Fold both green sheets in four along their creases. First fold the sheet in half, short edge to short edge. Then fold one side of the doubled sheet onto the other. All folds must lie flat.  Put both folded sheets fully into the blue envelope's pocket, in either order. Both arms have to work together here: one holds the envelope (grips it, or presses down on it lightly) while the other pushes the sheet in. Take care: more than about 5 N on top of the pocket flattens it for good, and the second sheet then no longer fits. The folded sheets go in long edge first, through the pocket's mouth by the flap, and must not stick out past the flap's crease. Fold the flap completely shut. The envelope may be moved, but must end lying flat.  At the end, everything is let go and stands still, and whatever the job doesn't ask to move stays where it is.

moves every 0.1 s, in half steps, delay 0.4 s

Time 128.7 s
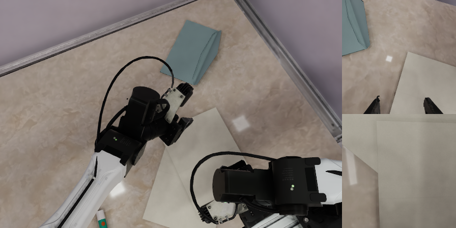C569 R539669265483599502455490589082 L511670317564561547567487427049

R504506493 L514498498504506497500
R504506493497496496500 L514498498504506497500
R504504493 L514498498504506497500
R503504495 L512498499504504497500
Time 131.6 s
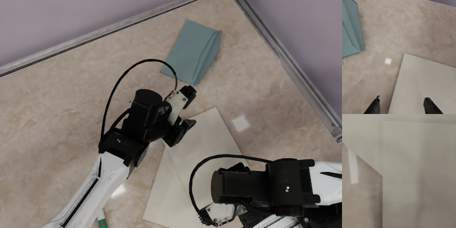C569 R539671264485599501453492588082 L514671316566559546564487424049

R500528496 L502540496
R500528496501506503500 L504540497
R500528496501506503500 L504536497
R500526496 L504530497
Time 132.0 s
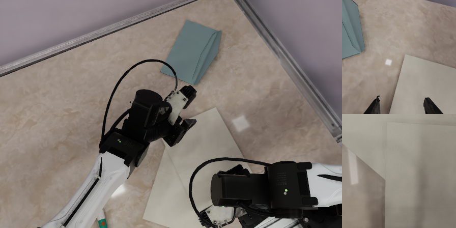C569 R539673263484599501453492588082 L514672317567558547564488424049

R501524498 L504530497
R500524500 L504530497
R502524501 L504534497
R502524501 L503536495
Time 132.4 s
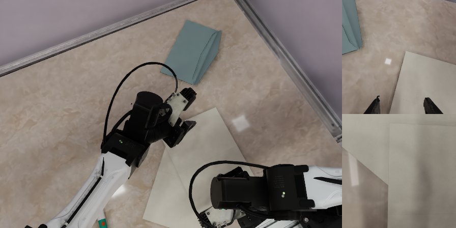C569 R539676262484599500454492588082 L514675317567559546564488424049

R502524501 L503536495
R502524501 L503534495
R502526501 L502532496
R502526501 L502534496
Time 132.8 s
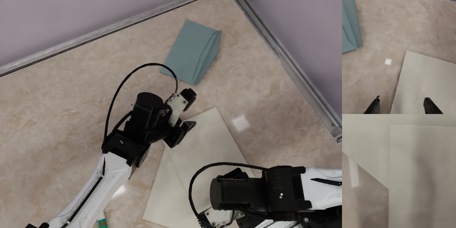C569 R539678262484599500454492588082 L514677317567558546564488424049

R502526501 L502534496
R502524501 L503536495
R502524501 L503536495
R502524501 L501534494
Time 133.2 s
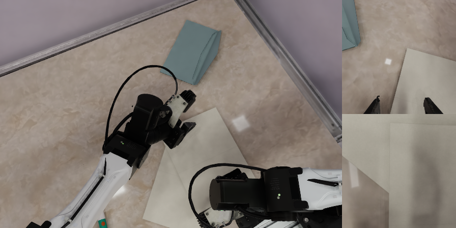C569 R539680262484599500454492588082 L514679317567558546564488424049

R502524501 L502534496
R502524501 L500534496
R502524501 L502536496
R502524501 L503534495
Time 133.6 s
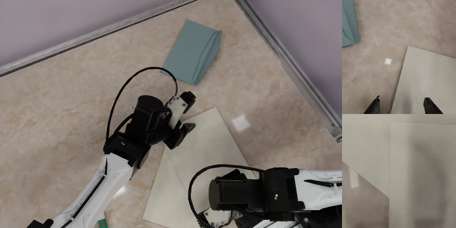C569 R539682262484599500454492588082 L514681317567558546564488424049

R504524502 L503534495
R504524502 L503534495
R504524502 L500534496
R500500500500500500500 L500500500500500500500
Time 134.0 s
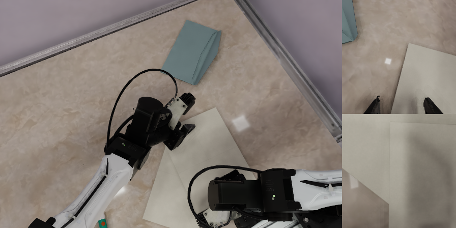C569 R539684262484599500454492588082 L514683317567558546564488424049

L500500500
R500498500
hold
R503502504 L504502497
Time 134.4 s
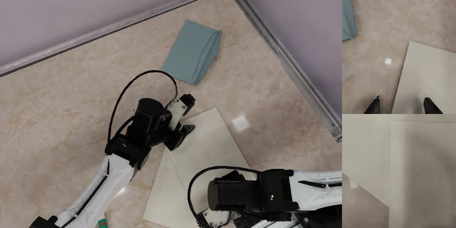C569 R539685262484599500454492588082 L514684317567558546564488424049

R505504507 L507504495499502502500
R508508511 L508508493
R511510510502502501500 L509510491
R511510510 L508510493
R511510510 L508510493
R511510510 L508508493
R511510510 L507508495
R511510510 L507508495
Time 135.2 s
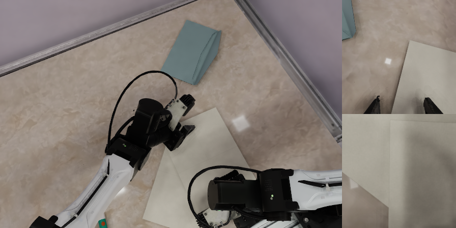C569 R539685262484599500454492588082 L514685317567558546564488424049

R509510509 L506508496
R510510507 L504508497
R510510507 L500508500
R510510507 L497508501
R510510507 L496508503
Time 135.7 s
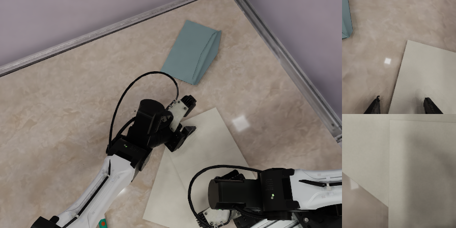C569 R539685262483599500454492589082 L515685316567559546563488423049

R510510507 L497508501
R510510507 L497506501
R510510507 L497506501
R510510507 L496506500
R510510507 L496506498
R510510507 L496506498
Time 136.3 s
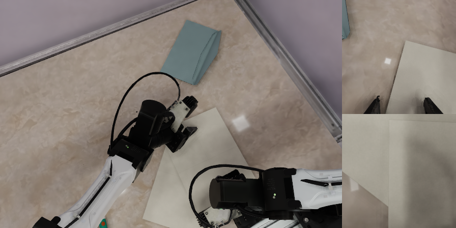C569 R539685262482598499454492589082 L516685316567559546563488423049

R510510507 L496506498
R510510507 L496506498
R510510507 L498506499
R510510507 L499506497
R510510507 L499506497
R510510507 L498506499
R510510507 L499506497
R510510507 L499506497
R510510507 L499506497
R510508507505500498500 L503506490
R510506507509500500500 L505506482
R510504507513500502500 L509508473
R510502507517500502500 L511510465495502502500
R508502511517502502500 L513510457491500504500
R508502511514502498500 L514510449487502504500
R510504512510504498500 L518512442485502504500
R510504512510504498500 L521512441485502504500
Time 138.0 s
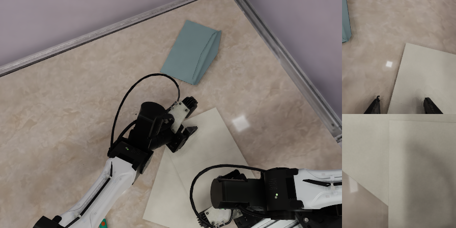C569 R539684262480598500454491589082 L516685317568555548563490423049

R510504512510504498500 L521514441485502504500
R510506512509504496500 L521514441485502504500
R508506511508502497500 L522514439482502504500
R506506510506502496500 L520516438482502504500
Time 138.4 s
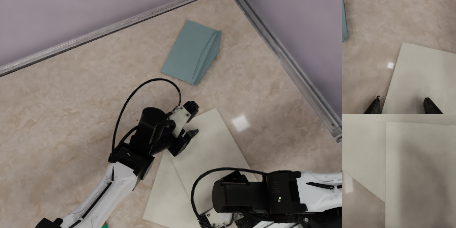C569 R539684262479598502454488588082 L517685314568554550563492423049

R506506510506502496500 L520516438482502504500
R506506510506502496500 L518518437482500504500
R503508517504502496500 L514518446480500504500
R500508527503502495500 L514518451480502504500
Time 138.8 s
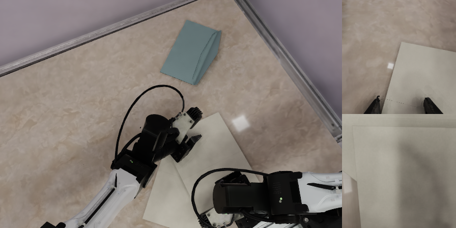C569 R539684263479598504455487588082 L519685310568554550563493423049

R498510530503500495500 L515518452479504503500
R495510533501500494500 L515518452479504503500
R493510537503500495500 L515518452479506503500
R491510540505500494500 L515518452479506503500
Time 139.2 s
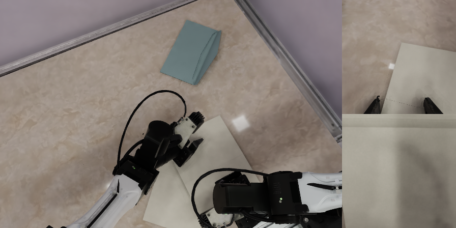C569 R539684263479598504455487588082 L520685308567553552564495423049

R488510546509500496500 L515518452479506503500
R486510549512500495500 L515518452479506503500
R486508549514500498500 L515518452479506503500
R486506549516500499500 L515518452479506503500
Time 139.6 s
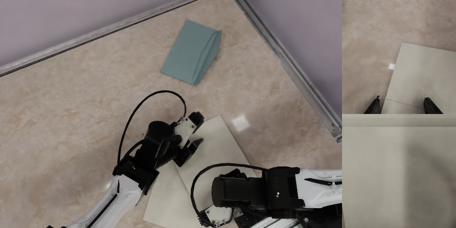C569 R539685263480598499455492589082 L520685308566553552564495424049

R487506547518500500500 L517518453479508503500
R487506547518502500500 L517518453479508503500
R487506547518502500500 L518518451479508503500
R487506547518502500500 L520518452479508503500
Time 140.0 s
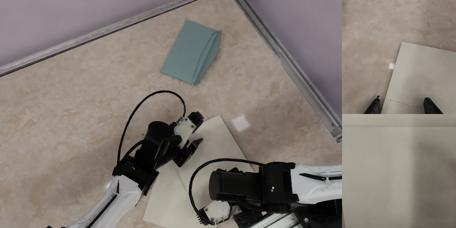C569 R539685263482598494454497589082 L519685308566553553565495424049

R486506546518502500500 L520518452479508503500
R486506546518502500500 L520518452479510503500
R486506546520502501500 L520518452479510503500
R486498546520502501500 L520518452479510503500
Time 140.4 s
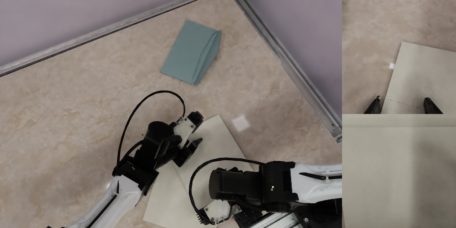C569 R539685263482598494453497588082 L519685308565554553566495425049

R486490549520502501500 L520516452481510502500
R486482551520504501500 L520516452481510502500
R484474550521504502500 L520516452481510502500
R481466551521504504500 L520520452479510503500
R476460548520504505500 L520520452479510503500
R466446546517504511500 L521520450479510503500
R456434543515504514500 L521518450479510503500
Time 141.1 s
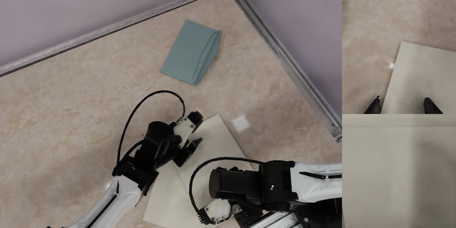C569 R540685264484598495453497588082 L519685308565554553566495425049

R447424538514504521500 L520518452479510501500
R443418538513504522500 L523518451479510501500
R440406544515504523500 L519516458479510501500
R444394541512502522500 L514516464481510502500
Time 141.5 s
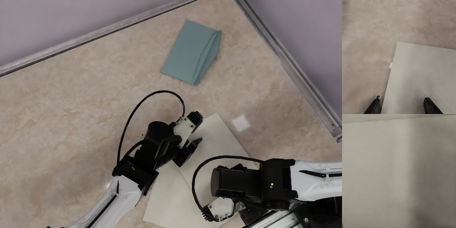C569 R543684266491600498452497588082 L519685308565554554566495425049

R462398535504498513500 L502514479480508504500
R474402534501496507500 L497514487482506504500
R476410539500496504500 L494512495483506503500
R475416541498494504500 L489512504486504502500
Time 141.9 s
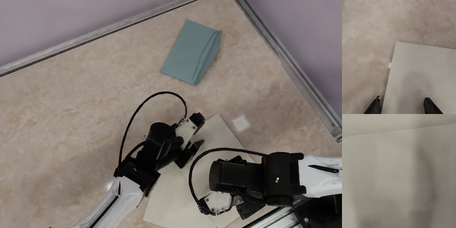C569 R539676271485599506455488589082 L521685307566554552565493424049

R479434528496494503500 L486510511487504503500
R488456514495494502500 L486510515490504502500
R500472482496494500500 L483510516490502502493
R508476462495494502500 L478508516493500501493
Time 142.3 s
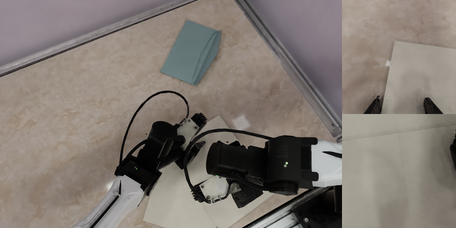C569 R534664277481598510457483589082 L521685306567556549564491423049

R509470446496494504500 L478508516493500501491
R514466437496496507500 L479506514493500501495
R517484439500500509500 L478506516493500501492
R523510445501502507500 L480504517494500499495
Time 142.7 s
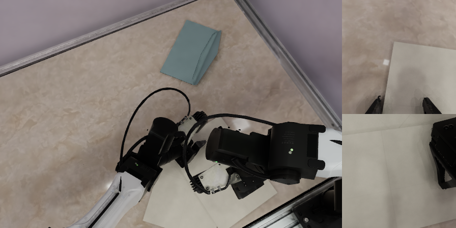C569 R534659281482598511456482588082 L522685307568557546562489422044

R523530449504504506500 L479504519494498499493
R510532454505506512500 L479502519494498499500
R495542462508506520500 L479502519494498499493
R487554469511504528500 L479502519494498499495
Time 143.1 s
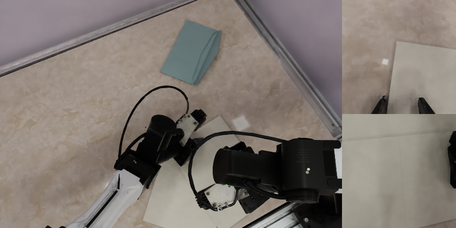C569 R536656273480597513453479586082 L521685307568558545562487422035

R481542479507504526500 L479502519
R460514513511502532500 L481500515
R435482544515502541500 L481500515
R432448555517498547484 L481500515
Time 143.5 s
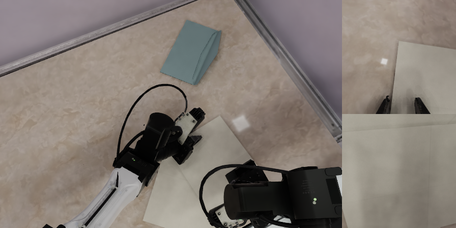C569 R543665266481596518452475584082 L521685308569558544561486422027

R442424558520492544484 L481500515
R448416541517490538489 L484500514
R450422546512486535484 L485500512
R450436555506484532484 L488500510
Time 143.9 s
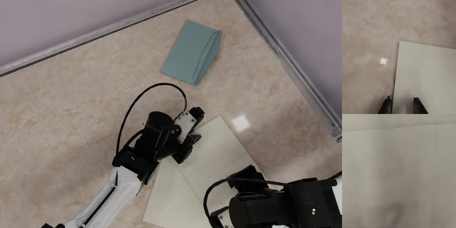C569 R542671268473593526455464582079 L520685308569558543561485422025

R443446572500482531490 L496500504
R437454571493476532500
R443466543491474527500
R437476536490470529500
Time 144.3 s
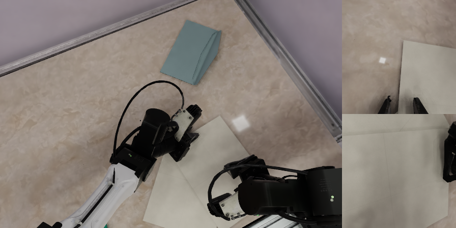C569 R538662277459585534461450578056 L519685309569558542561483423025

R434482534489466530500
R429490552488470528500
R429496565492474525500
R432492542495474522500 L495472513
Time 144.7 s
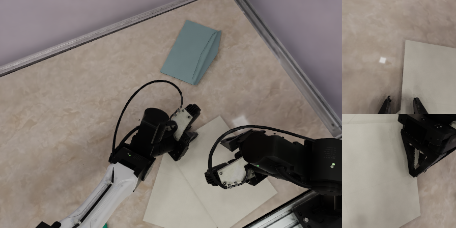C569 R535659290452581534465447577051 L518685310569558542561483423025

R433474527499476524500 L489446526
R436452512502480528500 L490444529
R438448516504484527500 L471430535505502498487
R444454519504488524500 L455422536507504495487
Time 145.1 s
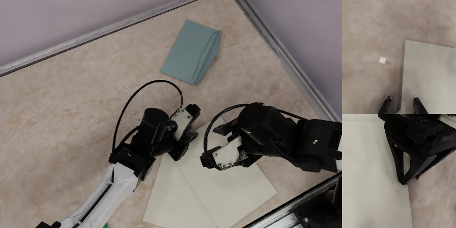C569 R532664299449582526463451579051 L518685310569559542561483423025

R449462521503490521500 L451422531509506496491
R450466524501490521500 L442418518511508492500
R448468528501490521500 L438412502513510491500
R447468529503490521500 L437404488515514488500
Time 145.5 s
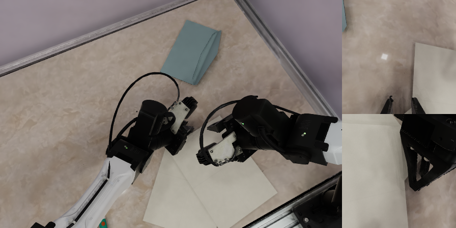C569 R529666301446581523460451577051 L514682313565563543565483426017

R448464523503490521500 L460396486518514487500
R447468525502490523500 L461382489523516485500
R445474528502490523500 L458382486525516486500
R444482535503490521500 L447390476524516488500
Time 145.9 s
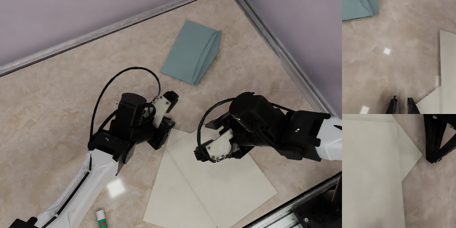C569 R528668304446581523460451577051 L501685315562567542568481429012

R447476529503490521500 L462396486525514486500
R444482530504488522500 L458398490527514487500
R442484531504488524500 L461402489527514487500
R443492534504490522500 L462408481527516487500
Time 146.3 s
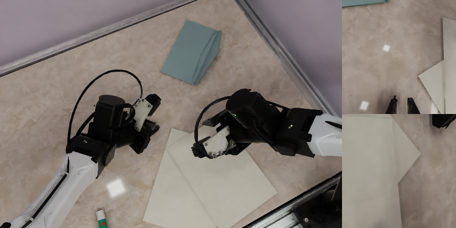C569 R527671306446581523460452578051 L491682312562568540568479429012

R447488529503490521500 L471406490527514487500
R448482523504490522500 L479404496530514486500
R451480518504490524500 L489406499530516486500
R454484515504490522500 L494412495527516487500
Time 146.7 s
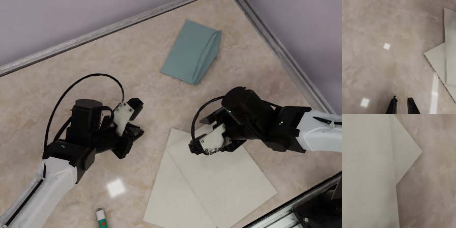C569 R525676309446581522460452578051 L480680308562568539568479430012

R459488511503490521500 L496414496527514487500
R464490509502490519500 L497416496526514488500
R470492507501490516500 L499416497526514488500
R473494504499490515500 L502414501528514489500
